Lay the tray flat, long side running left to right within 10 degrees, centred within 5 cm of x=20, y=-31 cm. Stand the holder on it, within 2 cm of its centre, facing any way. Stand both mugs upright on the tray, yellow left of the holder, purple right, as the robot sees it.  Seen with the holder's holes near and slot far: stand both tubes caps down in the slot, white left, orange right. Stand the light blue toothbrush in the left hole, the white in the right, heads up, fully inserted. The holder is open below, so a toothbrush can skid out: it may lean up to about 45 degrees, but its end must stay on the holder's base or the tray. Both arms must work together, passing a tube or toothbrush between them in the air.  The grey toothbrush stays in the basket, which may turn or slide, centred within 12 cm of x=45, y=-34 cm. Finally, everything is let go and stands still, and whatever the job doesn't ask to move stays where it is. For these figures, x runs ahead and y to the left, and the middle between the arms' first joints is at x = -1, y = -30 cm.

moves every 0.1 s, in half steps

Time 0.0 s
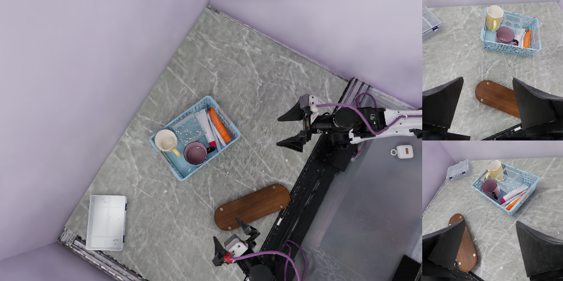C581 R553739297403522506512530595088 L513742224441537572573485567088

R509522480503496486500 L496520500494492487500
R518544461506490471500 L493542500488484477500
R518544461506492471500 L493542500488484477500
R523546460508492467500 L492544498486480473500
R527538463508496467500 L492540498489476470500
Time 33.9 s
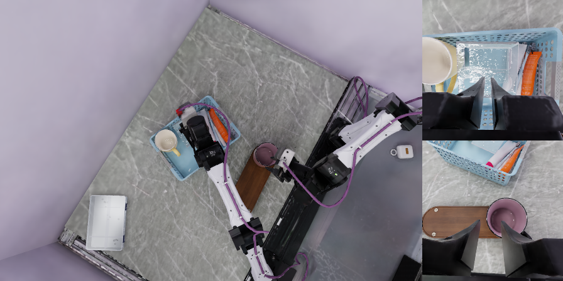C581 R551769277423548542547498588037 L485781307464575555583499555013

R493476554492514495500 L525380476506516506490
R482480560490514492500 L528358476510518508490
R474478577487516489500 L532340471511520507490
R478478553489510493500 L528358476512516509490
R488482523492502495500 L523388479510514508490
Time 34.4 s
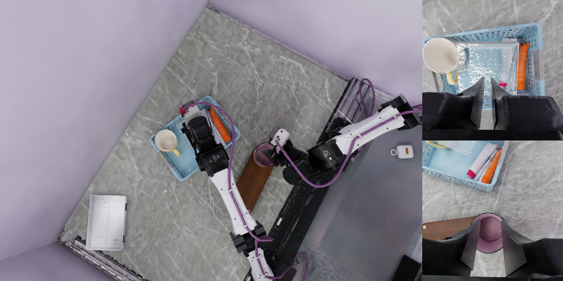C581 R548767290431554548557500582037 L488767304468575558587499549013

R486484527492502495500 L531404470507518508490
R477480551490506492500 L541408463506524506490
R470476574488512491500 L550396458506528506490
R465474582487514489500 L559396450509532506490
R466480575486510485500 L562406448509534506490
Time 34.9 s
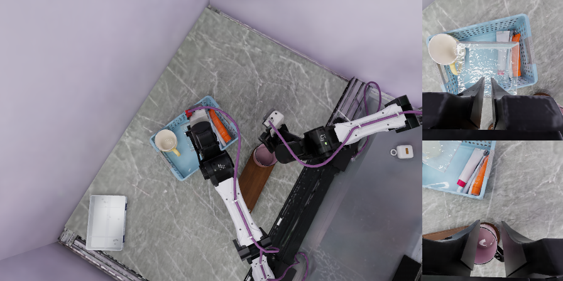C581 R545764302438561550564502577037 L494758297475576561592498540013

R465486570487508482500 L566426446509536506490
R467492574486508481500 L568442450509540506490
R470494574486508481500 L571456452511542507490
R470492574485508483500 L571460455514544508490
R467492574485508483500 L573460458517546508490
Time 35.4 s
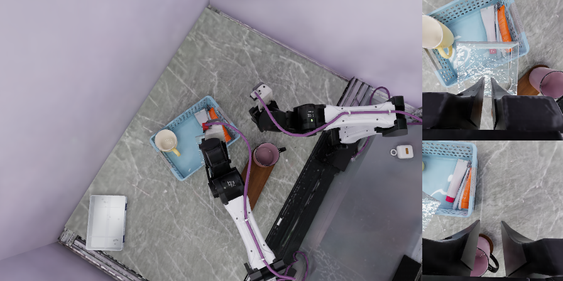C581 R539761319450570551572501569037 L506757285489578561598497522013

R469492575485508483500 L574456460519548507490
R469492575485508483500 L572458461519548507490
R480498547490504487500 L576464456519548507490
R489502521493500492500 L579470452516550507490
R499506498497496495500 L575472454516548507490
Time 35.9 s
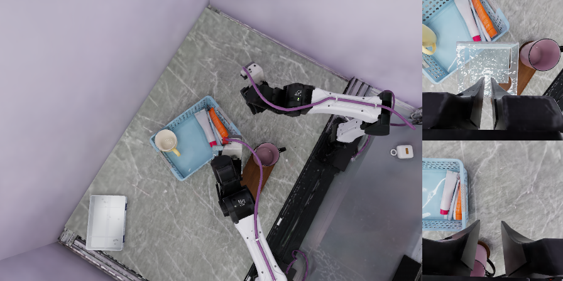C581 R536760331459577549577500564037 L518757274503577564600497499013

R495502496 L578474455515548505490
R493500497 L579480449515550505490
R492498498 L572484454514546503490
R491498501 L574494453513546502490
R491498501 L574504453511546503490
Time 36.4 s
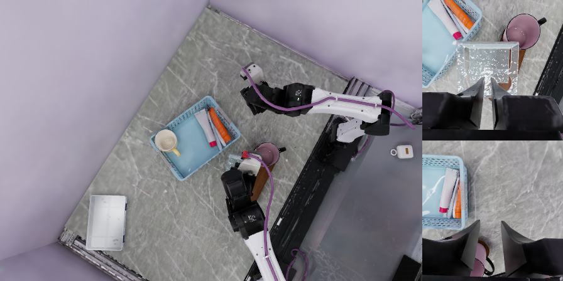C581 R536760331459578548576499565037 L529757264517575564597498476013

R493500500 L562508463510538501490
L554524470510534501490
L545536477513530502490
L543550478512528500490
L535528488513522502490
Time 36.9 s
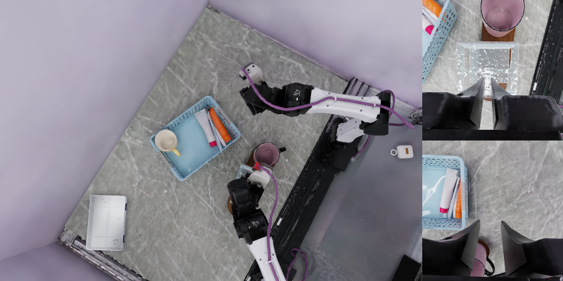C581 R535760331459578548576499565037 L537768256527577558593496463013

L525516503517518501490
L520510509518516503490
L519516507517514501490
L519516505514514501490
L518510506514512501490
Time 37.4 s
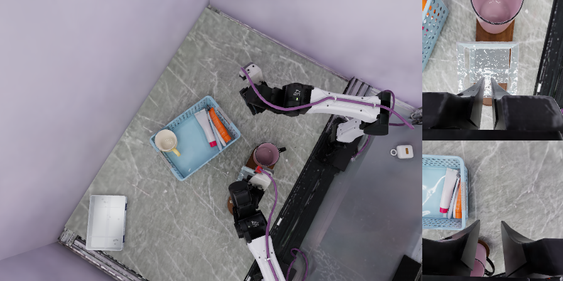C581 R535760331459578548576499565037 L538776255528576558591497460013

L516502507514512501490
L516498507513512499490
L518496506513512499490
L518498506513512499490
L518502503512512500490
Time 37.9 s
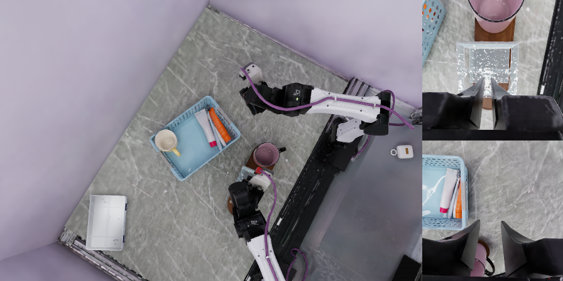C581 R535760331459578548576499566037 L539779255529576559591498459013

L516496504512512500490
L516488504512510500490
L515484505511510498490
L516484504511510498490
L515484502511510498490
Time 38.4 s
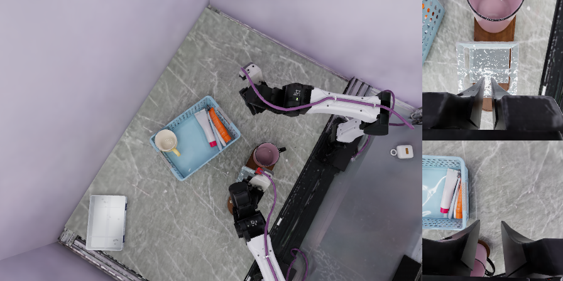C581 R535760331459578548576499566037 L539780255529575559591498458013

L515484502509510499490
L515486502509508499490
L511490503506506499490
L505496501
hold
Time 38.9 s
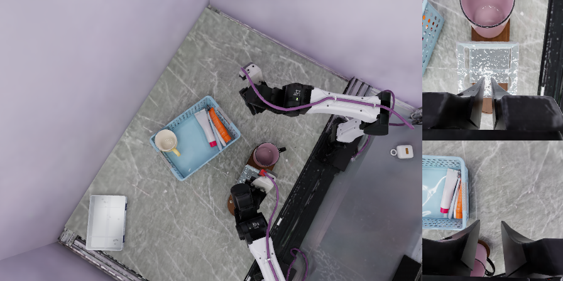C581 R535760331459578548576500566037 L541778255532572561589500454013

hold
L497502499
L497504499
L497504499
L497502499
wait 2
L501508506
L506514513
L504514514
L507520515
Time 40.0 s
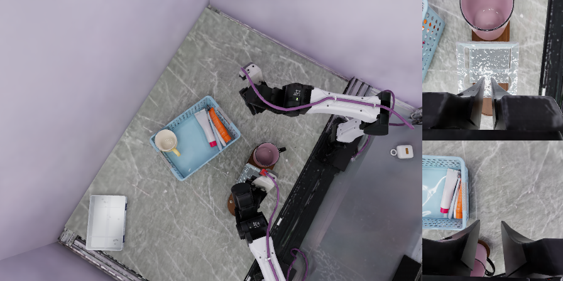C581 R535760331459578548576500566037 L541778257532571562588501453013

L507524515
L507524515
L503524512
L498524508
L496524505
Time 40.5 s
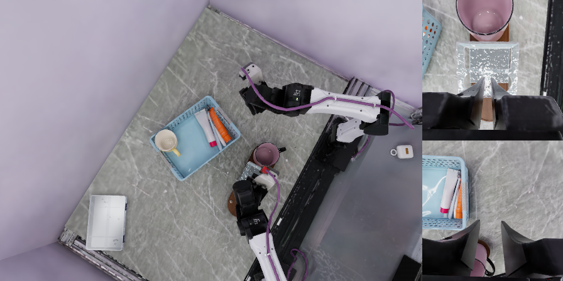C581 R535760331459578548576500566037 L543781258534571562588500452013

L497526502
L497522502
L495518503
L496512505
L495512503
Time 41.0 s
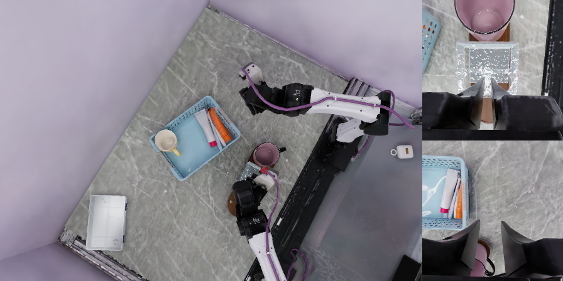C581 R535760331459578548576500566037 L543782259534571562588500452013

L497512502
L497512502
L497512502
L497512499
L497512499
L498512497
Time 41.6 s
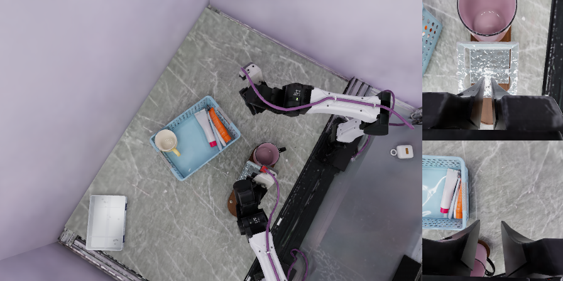C581 R535760331459578548576500566037 L543782259533571563589500454013

L497512495
L498512492
L499510491
L499510491
L499510491495500499521
L501510490495500499521
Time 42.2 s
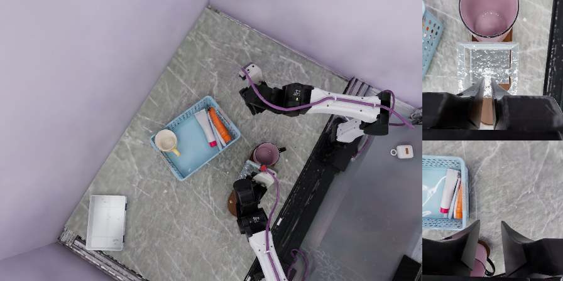C581 R535760331459578548576500566037 L542783260532571562589500454022

L501510490495500499519
L503496493
L504490495
L504490495
L504490495
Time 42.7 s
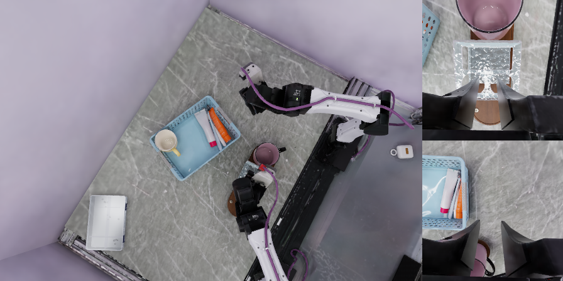C581 R535760331459578548576500566037 L542785259532573561589499455033

L500470488
L496450482
L488422477
L482394478507502500500
L456400505512498500500
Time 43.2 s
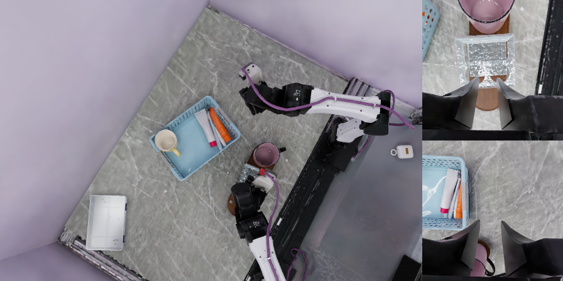C581 R535760331459578548576500566037 L540777254531575559590498456033

L439424527513494499500
L439458535512492497500
L433482548510492497500
L431490556511492495500
L420484569515490498500
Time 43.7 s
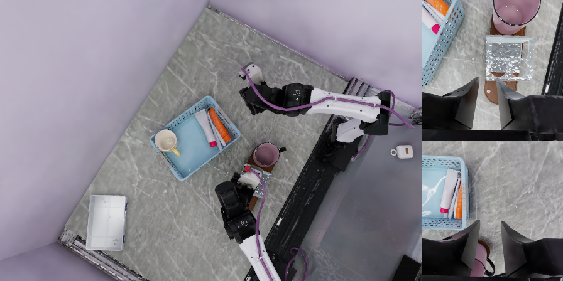C581 R535760331459578548576500566037 L528772258527574562593497463033

L435480563516492500500
L432476569520492502500
L427474572523490503500
L412474582524486502500
L424474572522488501500
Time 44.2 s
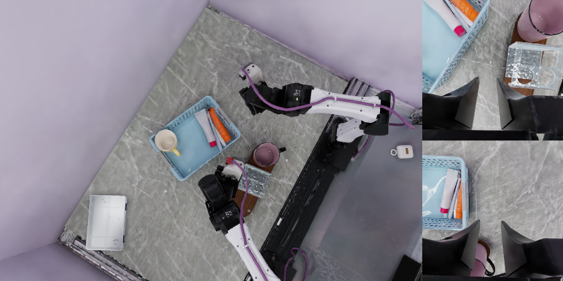C581 R535760331459578548576500566037 L517774264522572565595498470033

L424474572522488501500
L424472575522488501500
L412472579522484501500
L425476569520486502500
L424478567519486500500
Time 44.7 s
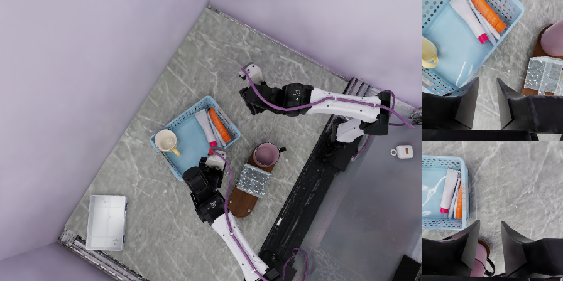C581 R535760331459578548576500566037 L504774273516570570598498479033

L419476568520486502500
L404474577522484501500
L417478564520486502500
L419480563519484500500
L420478565520484502500
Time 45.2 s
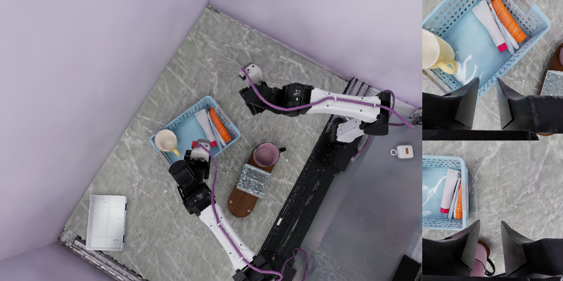C581 R535760331459578548576500566037 L492775281511567573599498487033

L409474574521484504500
L417476564518484503500
L424480556516486504500
L433480548514486503500
L436478546515488505500
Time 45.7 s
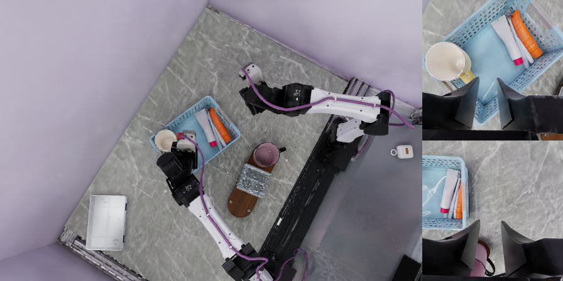C581 R535760331459578548576500566037 L481774290506563577600498494033

L440482539514488503500
L446486530511488503500
L452486529511488503500
L456484527509490504500
L458484528510490505500
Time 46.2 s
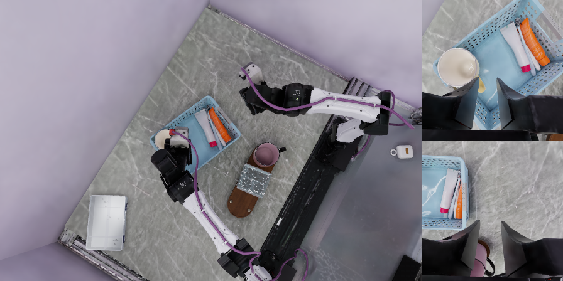C581 R535760331459578548576500566037 L476774293503562579600498498033

L457484526510492505500
L458488523509492504500
L460488522509492504500
L466488518509492504500
L473488514507494503500
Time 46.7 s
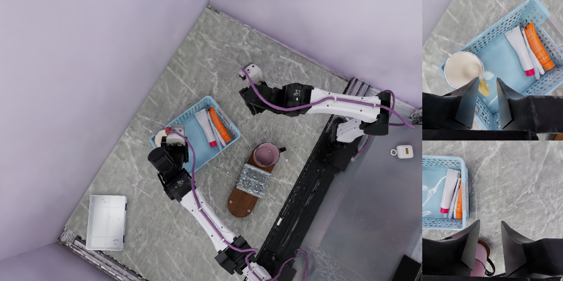C581 R535760331459578548576500566037 L473774295502561579600498500033

L476486515508494505500
L476486515508496505500
L476486515508496505500
L478488513508496505500
L480490510507496503500
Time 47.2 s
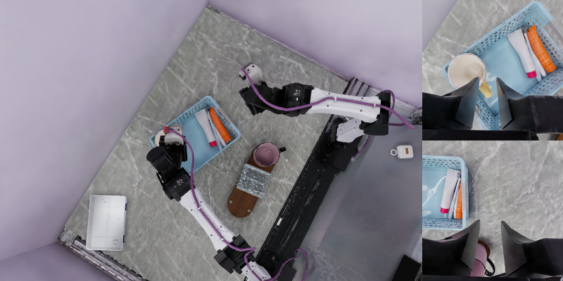C581 R535760331459578548576500566037 L471774296500560580600498501033

L488492507505498504500
L492494507
L498496504
hold
hold
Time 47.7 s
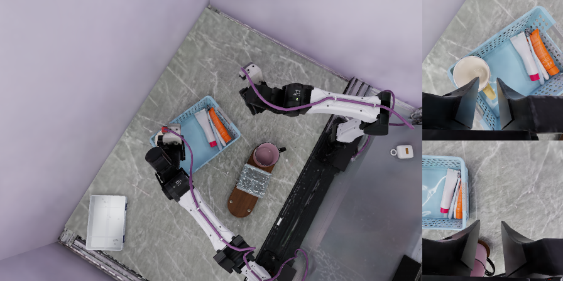C581 R535760331459578548576500566037 L470773297498558581600500502033

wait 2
L503514505
L502528511
L502540515
L503552517
L505546511
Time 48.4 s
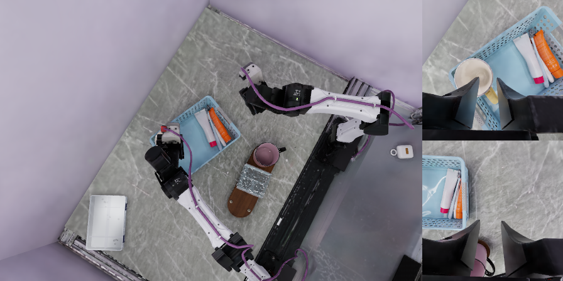C581 R535760331459578548576500566037 L468775298497557582600501503033

L509542511
L512538512
L513536513
L516538514497500495500
L516538511494500494500
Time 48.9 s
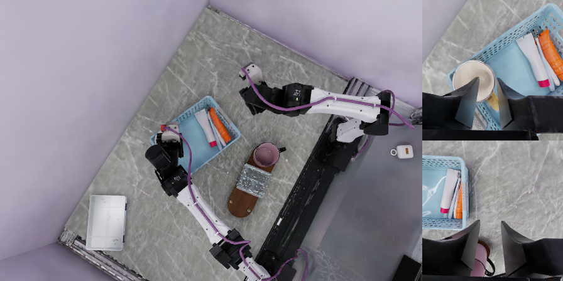C581 R535760331459578548576500566037 L467779300497557582600502503033

L516536511494500494500
L515534510
L513526511
L513516511
L512508509
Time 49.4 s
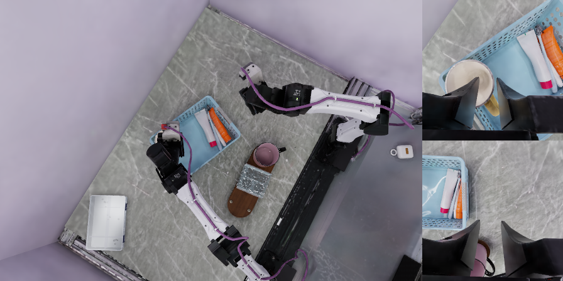C581 R535760331459578548576500566037 L468784301497559581600500504033

L512506509
L511506507
L511506507
L511504507
L511502507
L508502505
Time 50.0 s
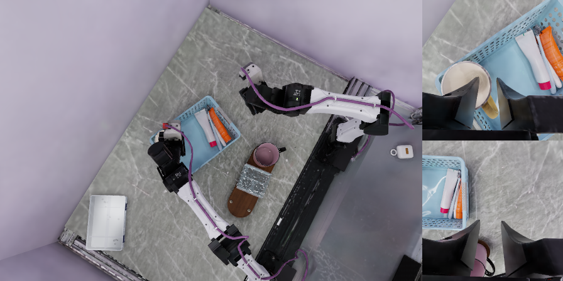C581 R535760331459578548576499566037 L469785302498559580600499503033

hold
hold
hold
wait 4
L499500498501500502468
L499500498501500502468
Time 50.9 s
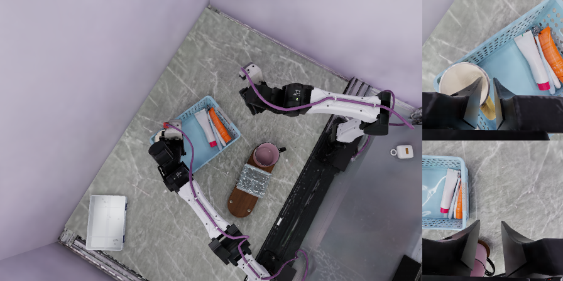C581 R535760331459578548576499566037 L470785302498559580600499503021

L499500498500500500480
L500502496500500500495
L501500497500500500495
L502500499500500500495
L502484499
L500468500
L502452499
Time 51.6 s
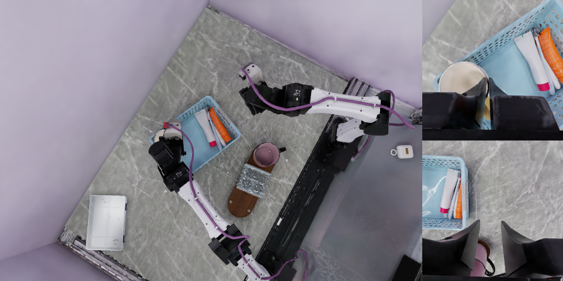C581 R535760331459578548576499566037 L469785302498559581600499503006

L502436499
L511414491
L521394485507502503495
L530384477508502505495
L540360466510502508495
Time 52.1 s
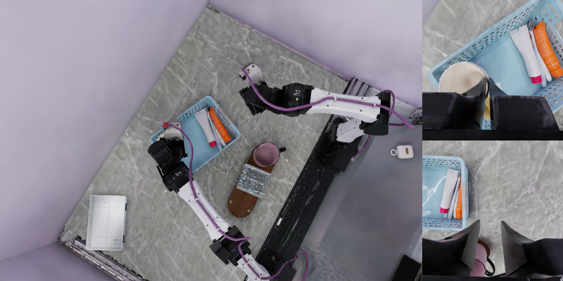C581 R535760331459578548576499566037 L472783299501565576600494504006

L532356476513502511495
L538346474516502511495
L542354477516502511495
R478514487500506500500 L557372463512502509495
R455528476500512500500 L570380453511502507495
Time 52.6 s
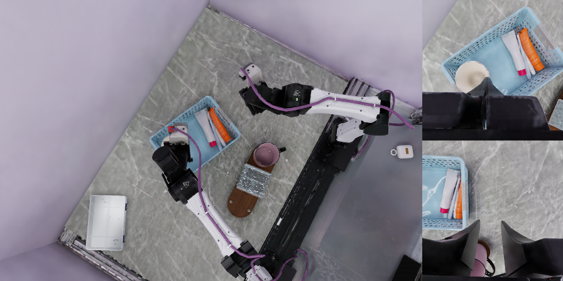C581 R535760331459577548576499565037 L476767294499562579600498504000

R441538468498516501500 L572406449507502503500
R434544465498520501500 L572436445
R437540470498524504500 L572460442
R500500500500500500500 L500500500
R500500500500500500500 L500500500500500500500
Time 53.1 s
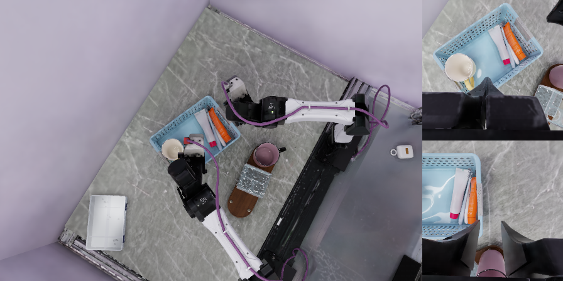C581 R524769323463579550578497562037 L487756286499560580600499502000

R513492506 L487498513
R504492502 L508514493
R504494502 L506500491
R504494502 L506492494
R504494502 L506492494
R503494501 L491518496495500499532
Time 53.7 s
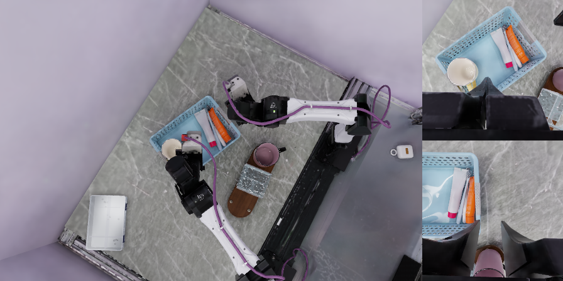C581 R525769324463579550578497562037 L487758287499560580600499502002

R504494500 L475538497490500499532
R504496500 L467556499487500498527
R503496501 L467554499487500498500
R503496501 L467552496488500500500
R503496501 L472538496489502502500
